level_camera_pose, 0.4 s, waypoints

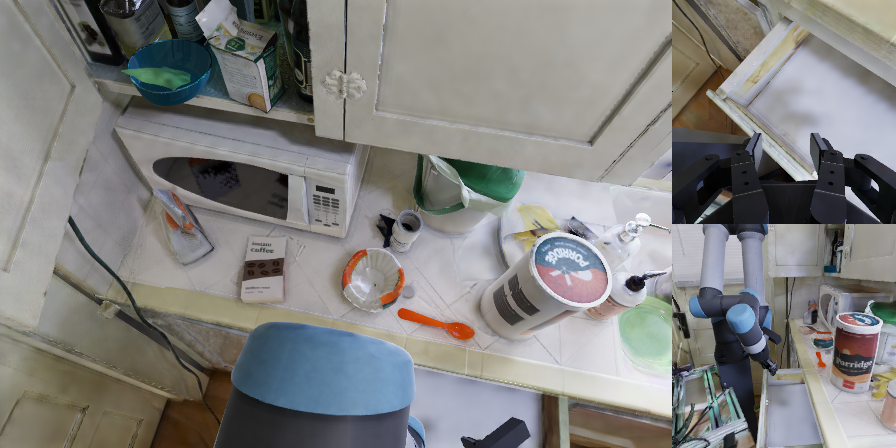R 224 872 13, -35 89 29, 85 17 50, 44. Camera 883, 0 88 48, 100 0 0
R556718253465589529585517550044

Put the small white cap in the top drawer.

R547689285463592516552506585044
